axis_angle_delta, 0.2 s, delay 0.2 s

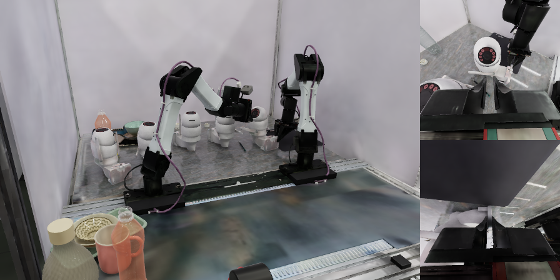R 254 -334 46, -8 16 -98, -97 -26 4, 10. L 283 -188 156, 53 -81 -24, -83 -56 3, 16. Camera -951 423 584, 88 -30 -37, -32 -95 0

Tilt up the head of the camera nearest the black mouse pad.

right gripper: 0.0
left position: 0.7 -0.5 3.9; rotation: -0.80 -0.59 -0.12 6.8; gripper: 1.6
